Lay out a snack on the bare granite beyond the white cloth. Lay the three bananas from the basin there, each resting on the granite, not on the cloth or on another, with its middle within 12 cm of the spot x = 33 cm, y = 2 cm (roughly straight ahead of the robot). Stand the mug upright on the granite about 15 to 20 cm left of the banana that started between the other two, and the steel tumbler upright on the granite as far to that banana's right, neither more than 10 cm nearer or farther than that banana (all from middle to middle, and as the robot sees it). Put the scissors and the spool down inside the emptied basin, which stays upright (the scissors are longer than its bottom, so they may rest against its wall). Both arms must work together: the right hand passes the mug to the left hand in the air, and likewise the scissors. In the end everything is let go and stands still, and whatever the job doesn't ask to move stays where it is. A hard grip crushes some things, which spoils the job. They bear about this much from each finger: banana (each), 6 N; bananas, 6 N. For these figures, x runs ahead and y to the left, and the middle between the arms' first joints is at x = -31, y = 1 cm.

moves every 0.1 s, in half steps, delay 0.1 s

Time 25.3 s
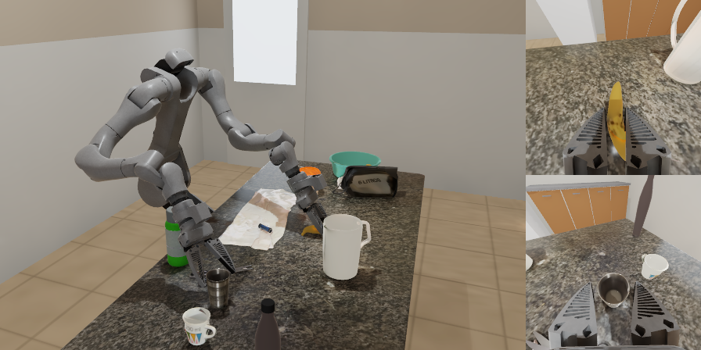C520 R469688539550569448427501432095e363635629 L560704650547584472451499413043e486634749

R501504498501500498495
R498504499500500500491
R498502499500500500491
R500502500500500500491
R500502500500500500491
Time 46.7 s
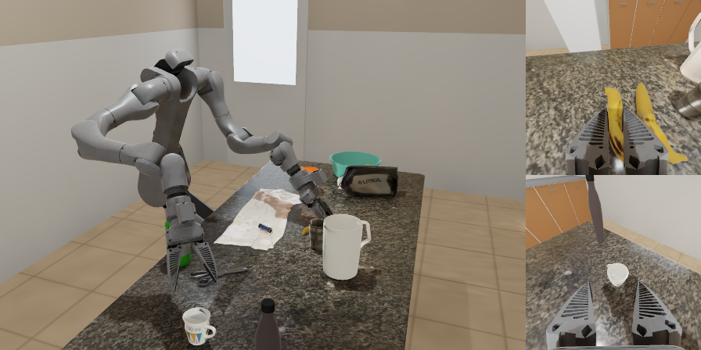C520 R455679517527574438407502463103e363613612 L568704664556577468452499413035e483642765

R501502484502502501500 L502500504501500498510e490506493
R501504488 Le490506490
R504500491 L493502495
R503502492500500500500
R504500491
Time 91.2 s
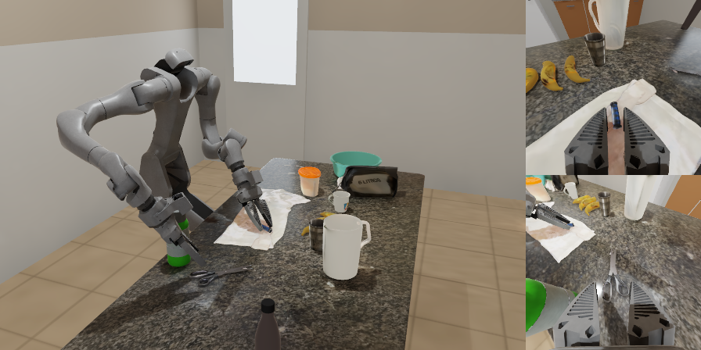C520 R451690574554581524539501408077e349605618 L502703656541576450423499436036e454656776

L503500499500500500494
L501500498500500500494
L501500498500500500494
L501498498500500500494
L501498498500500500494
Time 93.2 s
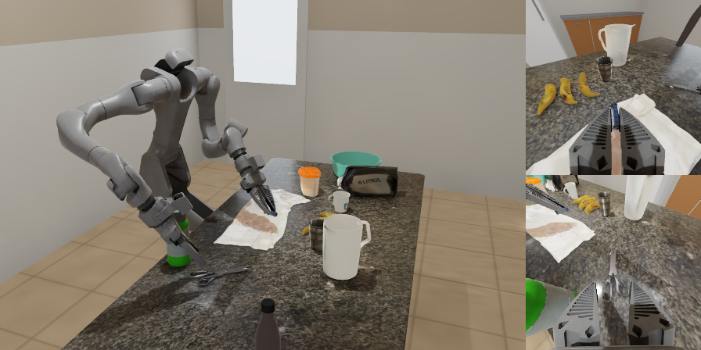C520 R451690574554581524539501408077e349605618 L507688658545570445423499436017e454656778

L496500499
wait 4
R517520507502498501495 L514492526499498497500
R533542513502498501495 L525486551498496496500
R540542515501498498492 L528486562498498496500
R540536513499498497492 L525486563498498496500
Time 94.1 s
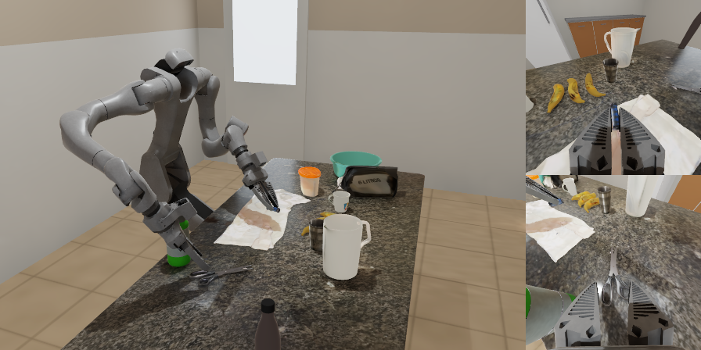C520 R454696576553581525540502408071e351606617 L511685665547569445424499435017e453656783

R532530510499498497492 L526486564498496496500
R526524508501498498492 L525488563497496498500
R520520506500498500493 L526486561497496498500
R517516504 L526486561498496496500
R513514506e506516502 L526486561498496496500
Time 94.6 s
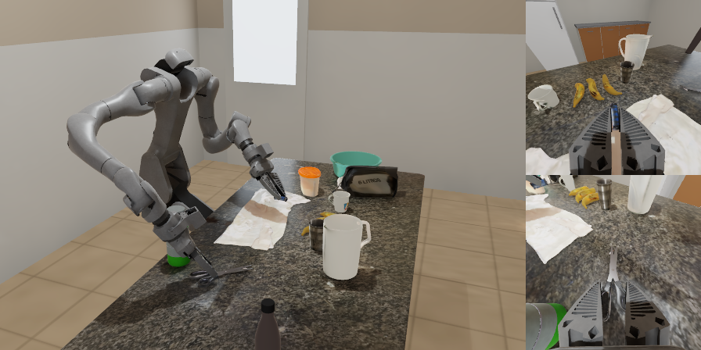C520 R460703578553581525541502409057e355607615 L519681681552566445427500432017e452653799

R509512504e504520505 L526486561497496498500e507466575
R508508503 L524486560497496498500e512458578
R505508503 L533486566499496494500
R502510501 L528486562499496497500
R502508501 L523488562498496499500
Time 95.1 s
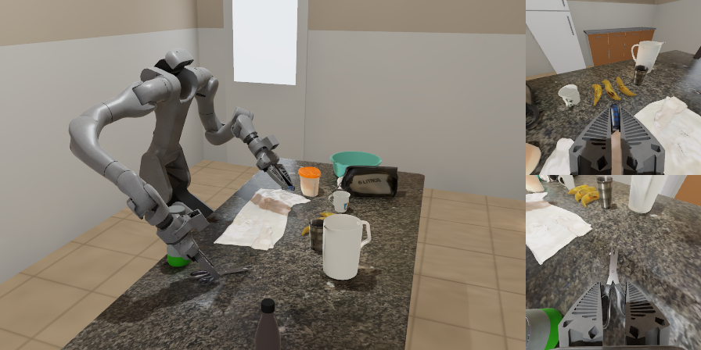C520 R462706579553581525541502409056e357610615 L527676697556562445430500428017e451645817

R503504502501500498495 L523486559497496498500e491442574
R502502504501500498495e500516507 L523488559498496496500e490434575
R502500504500500500492e500516507 L526488564
R502500504502502501492 L523490562498498499500
R499502504503502499492 L523492559497496498500
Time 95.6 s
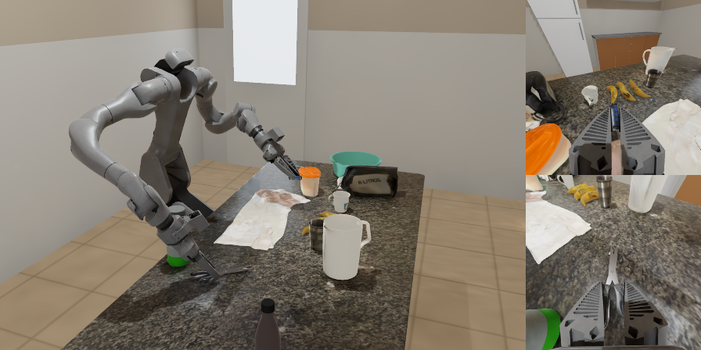C520 R462706579553581525541501409046e357611615 L535671713560559446433500426017e447632832

R499502502500500500492 L524494560498494499500
R499502502500500500492 L528496562498494499500
R499500502500500500492 L530494559498494499500
R499500502500500500492 L531496560498492499500
R498502499500500500492 L534494560497490501500
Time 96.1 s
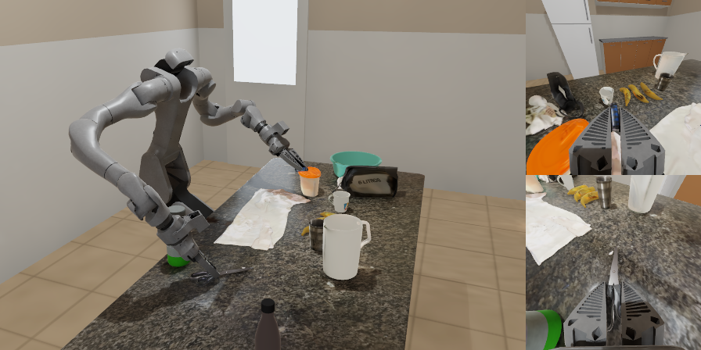C520 R462706579554581525541502409033e357612616 L543667728564556448437500422017e439624839

R498502499500500500495e502512504 L538494562499490502500
R498502499500500500495e501514506 L537494559499490502500
R500500500500500500506 L538496558499490502500
L538498558499488502500
L541498557499488502500e493512493
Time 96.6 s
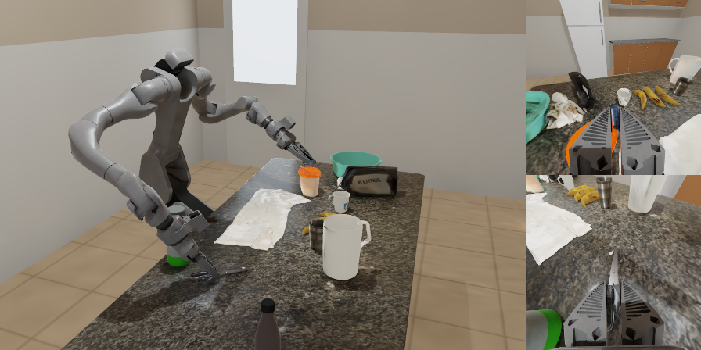C520 R462706579554581525541502409032e357613616 L553665743569556453444499417017e435622841

L544496557499486502500e498514492
L548494557500486500500
L551494557500486500500
L552496555499484502500
L552494555499484502500
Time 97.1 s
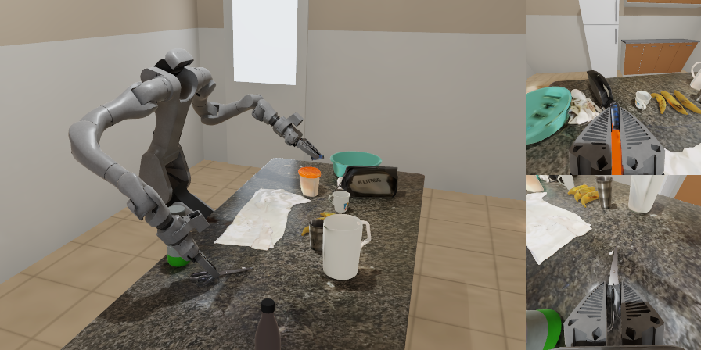C520 R462706579553581525541501409032e357613616 L564664757573556462455498411017e436624840

R496488499 L553494553501484503500
R494474498 L555496554501482503500
R492452494 L557494551501482503500
R489444495500502500492 L557496548501482503500
R483438496502502501495 L555496547501482503500
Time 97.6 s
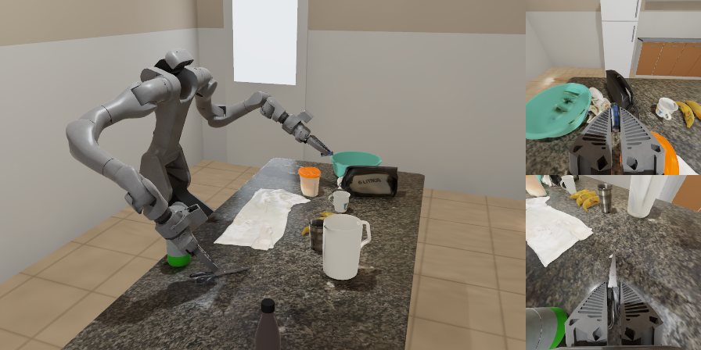C520 R461699578554581525541501409025e355612617 L577664771577559474469497405017e443626838

R481434496502500501492 L553496546501482503500e544488499
R488458497500500500492 L537494530502488501500e532480507
R494486498499500502492 L542492534502488501500
R497496498500500500494 L549498541501484503500
R501494498500500500495 L559494552501482503500
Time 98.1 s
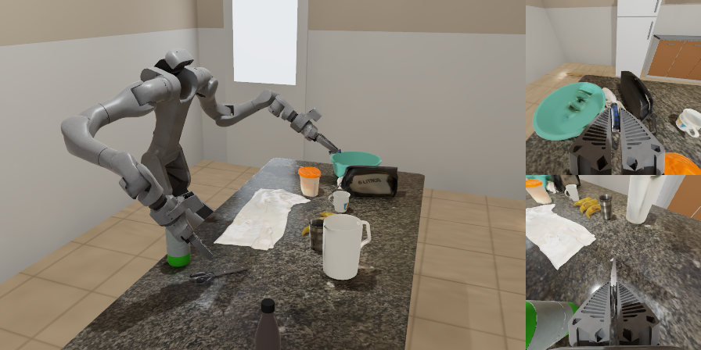C520 R459690578553581526541502409010e353610617 L588664781577561485482498402017e453625836

R504494498498500499495e497480493 L558492549501482503500
R504494498e496476492 L558492549501480503500e552480492
L558494549501480503500e552478492
R501496498 L561496556503480502500
R504494498 L560502551502482504500
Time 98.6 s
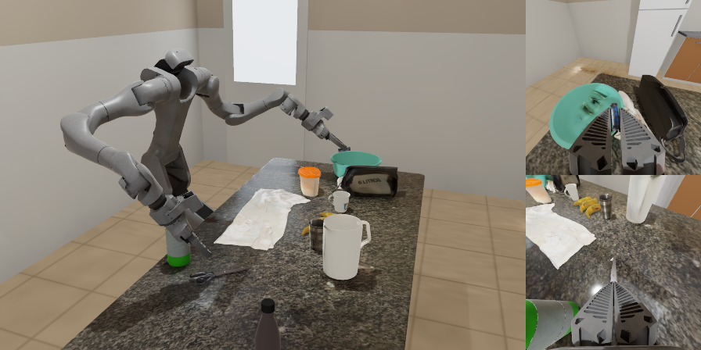C520 R458690578553581525541502409000e352607616 L601665793576565498499498400017e464622833

R504496498 L558510547498484506500
L556518546498484506500
L549532541502486508500
Re499486494 L545540533500488510500
Re499484494 L536546525498492511500
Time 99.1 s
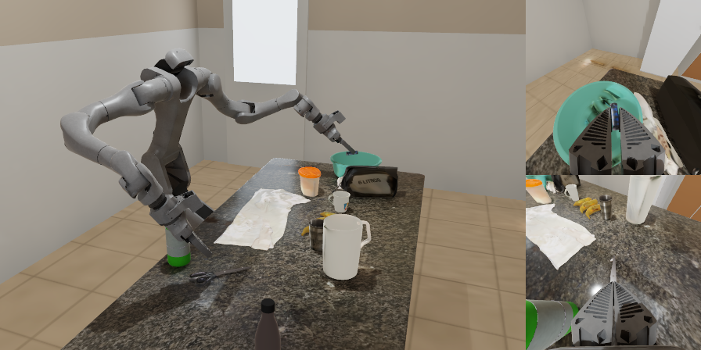C520 R459689577553581525541501409000e352607616 L613674803570571508512500401017e477619828

R496504502 L531552519498496511500
L523560513498498511500
L521558512498498511500
L514532507498498506500
L514524505498498506500
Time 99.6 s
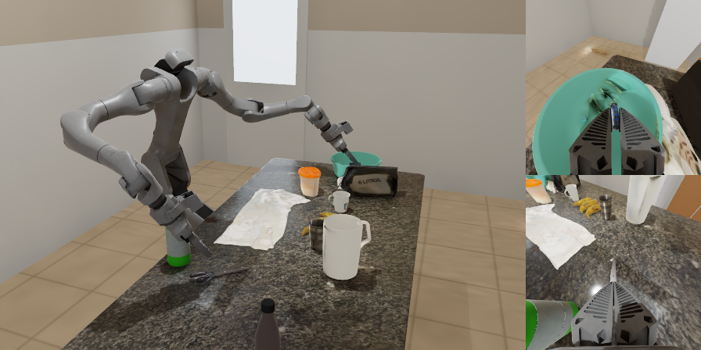C520 R458689577553581525541502409000e352605616 L618689806562578509514500401017e486616823

L511534505498498506500
L511534505498498506500
L509518501
L509512501499500502500
L508518503501500503500
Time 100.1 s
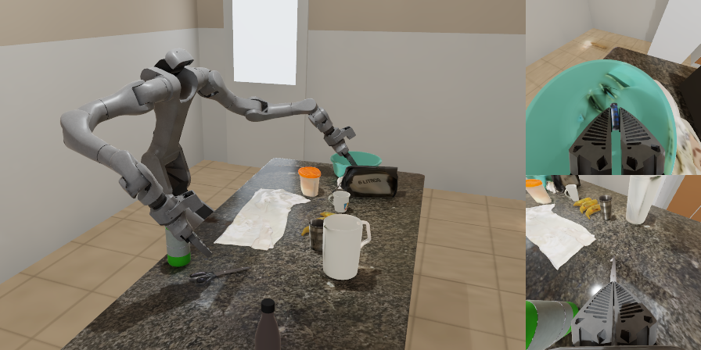C520 R459689577553581525541502409000e352605616 L619697807558581508515499401017e491614819

L508516503501500503500
L509510501
L506506502499500502500
Re501490496 L506508502
Re501488496 L504508501
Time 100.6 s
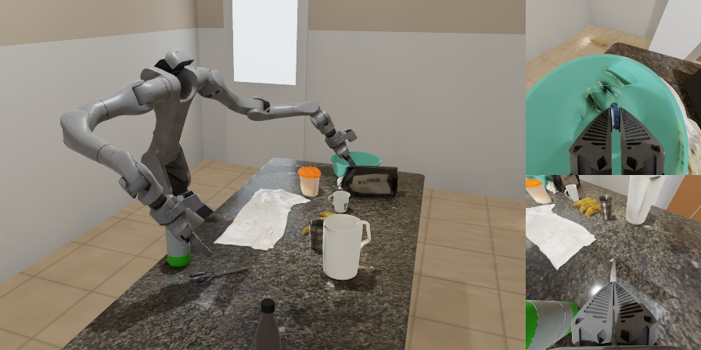C520 R459689577554581525541501409000e352605616 L620700807556583508514499401017e493612817

R496504502 L504510501499500502500
L504510501
L506504502
L504500501502500501514
L502500501502500501514
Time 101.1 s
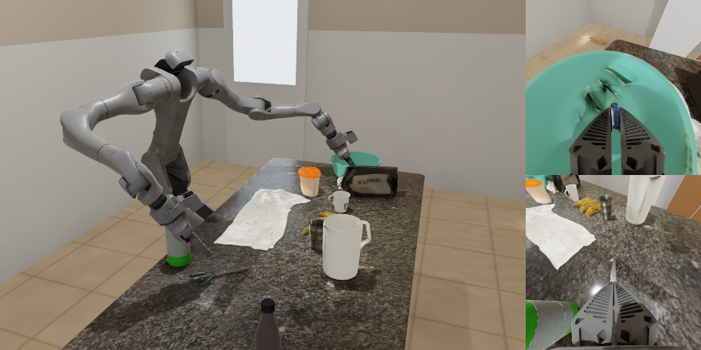C520 R459689577553581525541502409000e352604615 L620702807555583507514499401019e494611816

L503498499500500500509
hold
hold
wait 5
R500500500500500500540
R500500500500500500540
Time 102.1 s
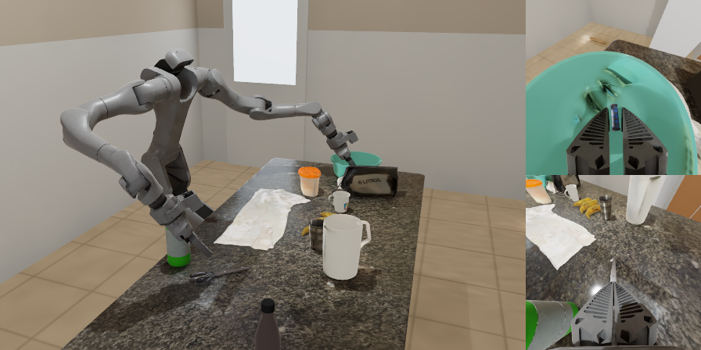C520 R459689577553581525541502409008e352603615 L621702807555583507515499401029e495611816

R500500500500500500540
R500500500500500500524
R500500500500500500514
R500500500500500500505
hold
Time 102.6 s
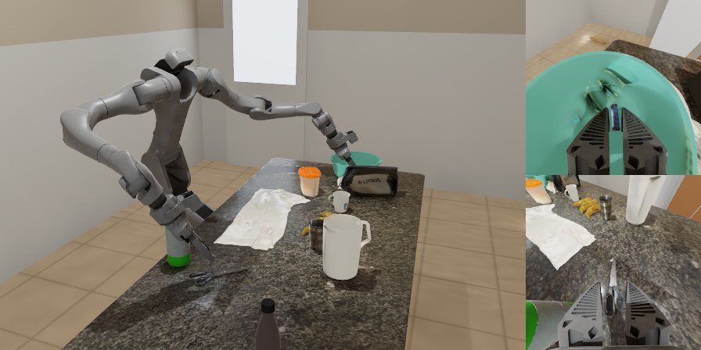C520 R459689577553581525541502409058e352603615 L621702807555584507515499401029e495611816

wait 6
R503528502500494500495
R506552502500488500495
R506540502500490500492
R511526498498492499492
R506534502500494500492
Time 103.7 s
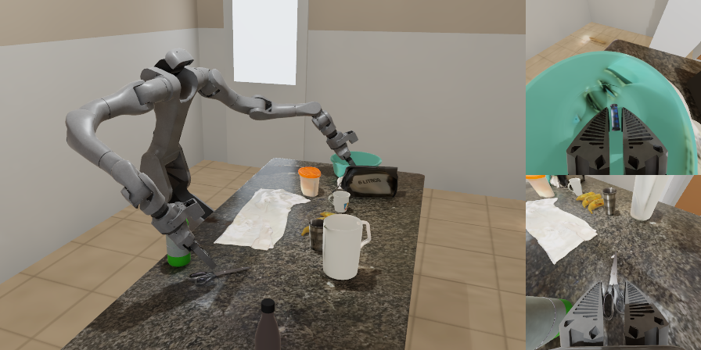C520 R459697578552581528546502411050e355604613 L621702807555584507515499401029e495611816

R506526502500494500494
R507518500
R506520502e512522501
R503518502e508526503
R507510500
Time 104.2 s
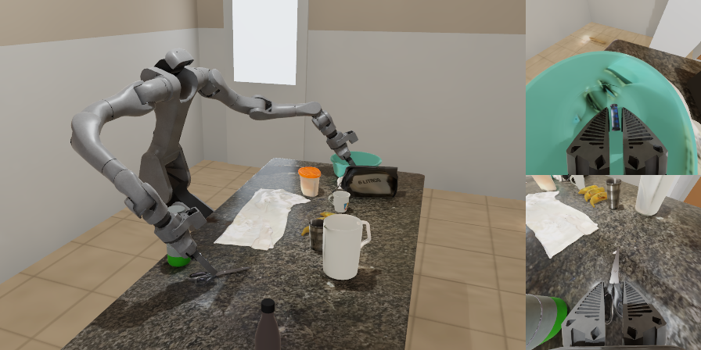C520 R460703578550581530549502413042e359606612 L621702807555584507515499401029e495611816

R502512501
R497514501
R501512503
R502514504e507522505
R502512504e507526505
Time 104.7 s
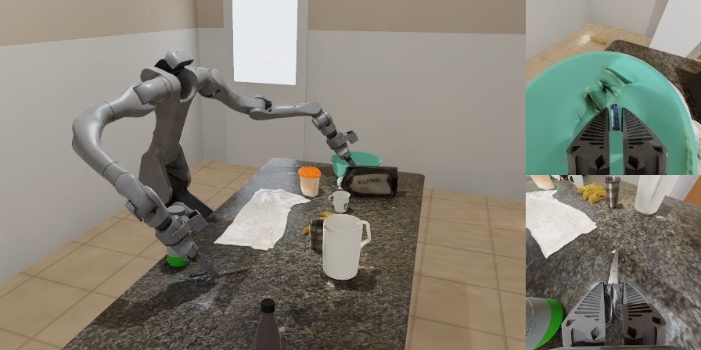C520 R460706578551581530549501413042e359608612 L621702807555584507515499401029e495611816

R504506501
R501506503
R495506504
R493506503
R493506503
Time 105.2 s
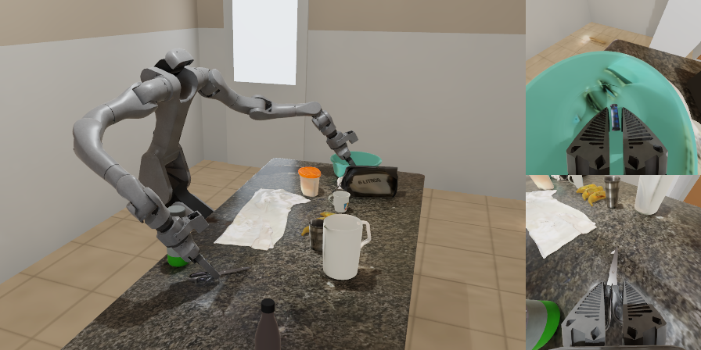C520 R462706578551581530549501413042e360611613 L621702807555584507515499401029e495611816

R496506502
R496504502
hold
hold
hold
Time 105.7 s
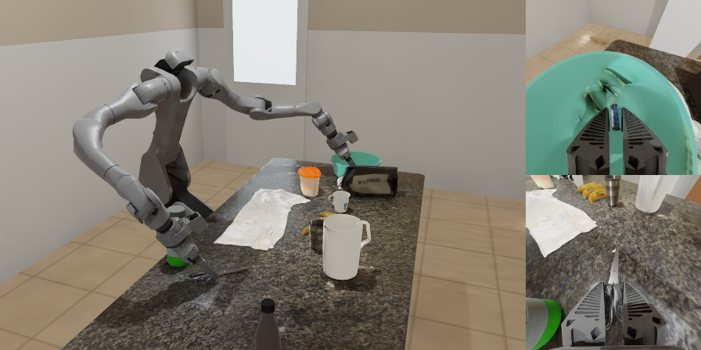C520 R461707578551581530549502413042e360611613 L621702807555584507515499401029e495611816

hold
R500500500500498500481
R501500498500498500481
R503500499500498500488
R502500501500500500490
R499502502500500500490
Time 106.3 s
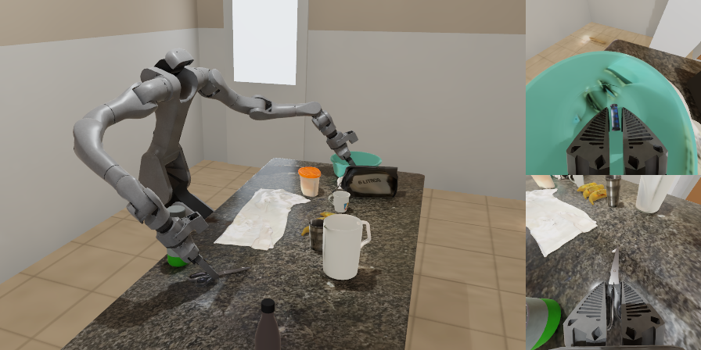C520 R461707578550581530549502413034e360611613 L621702807555584507515499401029e495611816

R499502502500500500490
hold
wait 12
R497498498
R497496498
R498492499
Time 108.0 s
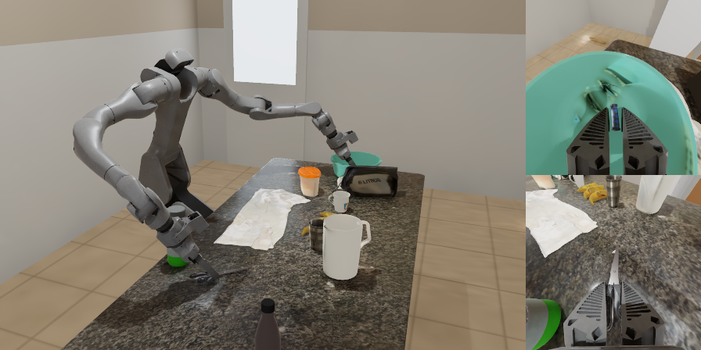C520 R461706579551581530549501413033e360611613 L621702807555584507515499401029e495611816

R498488499
R498484499
R497482501500500500493e497508505
R499488502500500500494e499508504
R503494499
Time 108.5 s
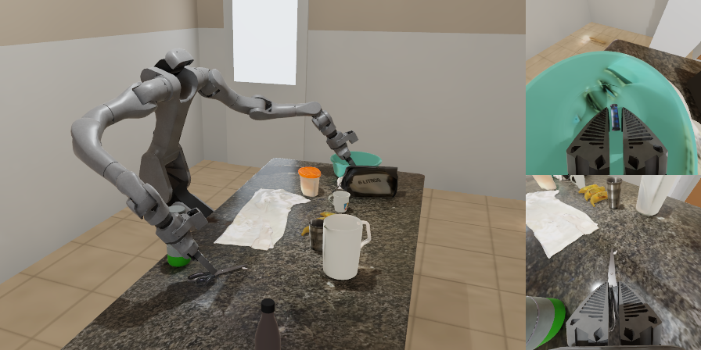C520 R460704579550581530550502413021e359611614 L621702807555584507515499401029e495611816

R504496498
R504496498
R502496497
R502496497
R502496497
R502498497
R501498498
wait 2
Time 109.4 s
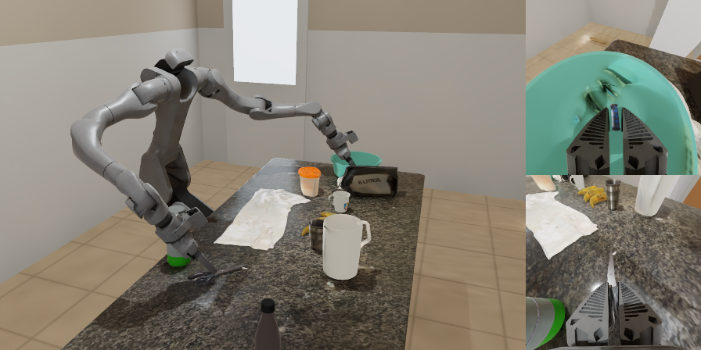C520 R461703578551581530549501413022e359611614 L621702807555584507515499401029e495611816

hold
R514500512500496500512
R524500521500494500512
R521502519502496501507
R515504513502498501500
R514506512
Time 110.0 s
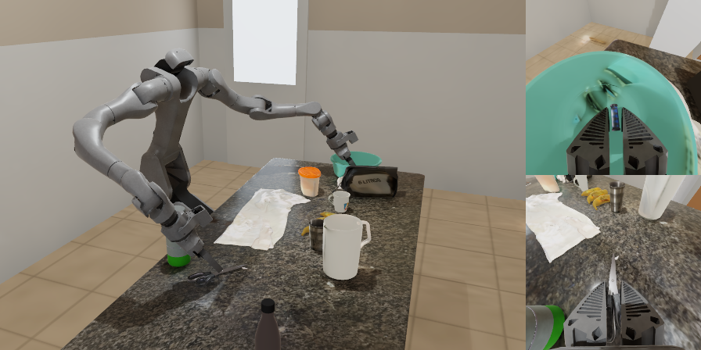C520 R464703581550581532552502415032e361611613 L621702807555584507515499401029e495611816

R512504508500498500500
R507510507e506516502
R504512505e507518505
R505510503
R499512502
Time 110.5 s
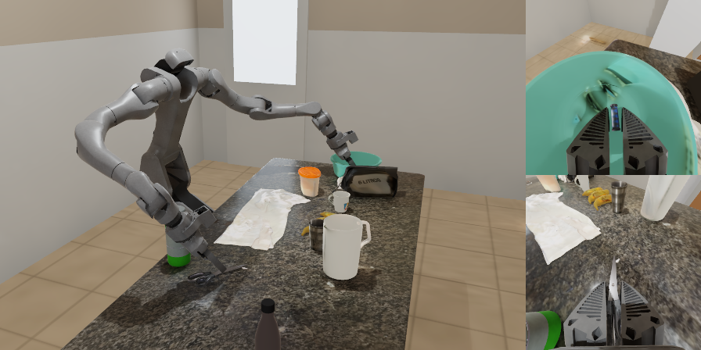C520 R467704583549581532553501415033e362612613 L621702807555584507515499401029e495611816

R498514499
R498514499
R500512500
R500508500
R500508500e504514505
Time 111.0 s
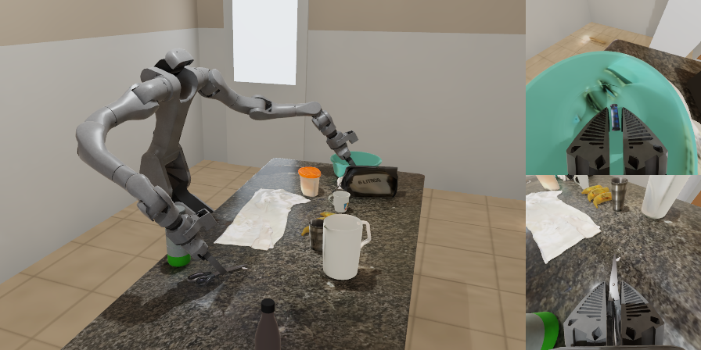C520 R467706583549581532553502415033e363613613 L621702807555584507515499401029e495611816

R498506499e504514505
R499504502
R496506502502500501480
R496506502502500501480
R499502502500500500491
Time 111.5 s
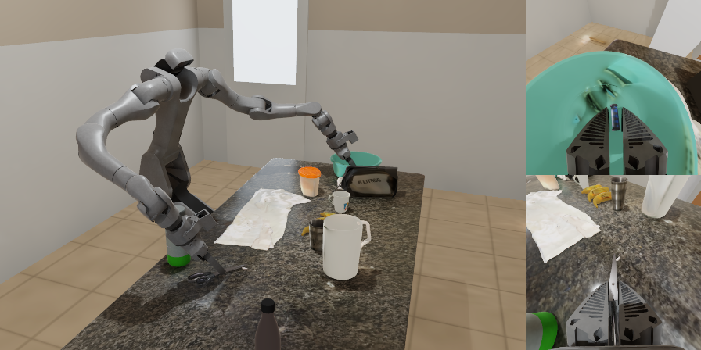C520 R467707583549581533553502415020e363615613 L621702807555584507515499401029e495611816

R500502500500500500494
R498502499500500500494
R498502499500500500494
R499502502500500500504
hold
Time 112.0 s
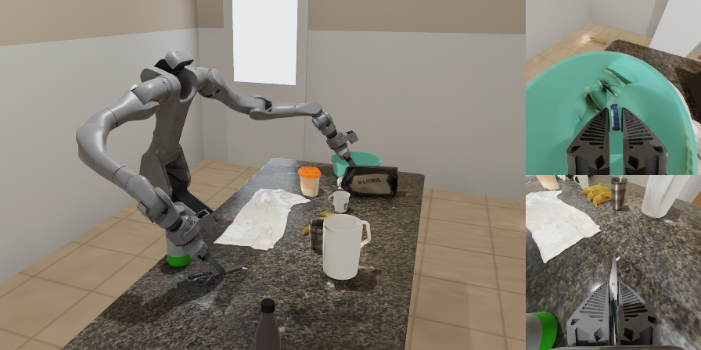C520 R467707583549581533553502415019e363615613 L621702807555584507515499401029e495611816

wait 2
R500498500
R500494500
R498490499
R499486497
R499482497
R501478498
R500486500
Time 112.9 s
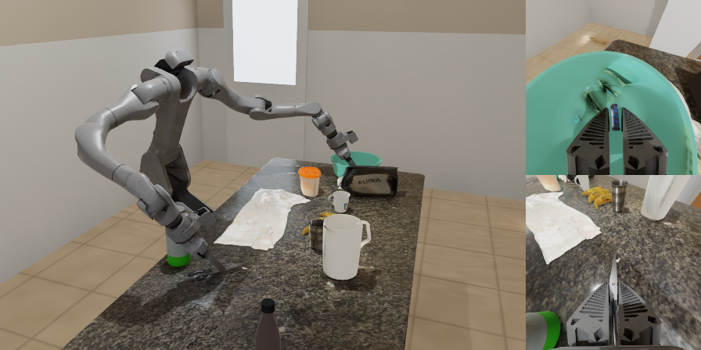C520 R467704583549581533553502415019e363614613 L621702807555584507515499401029e495611816

R497496501
hold
R502496497
R502494497
R502494497
R504496498
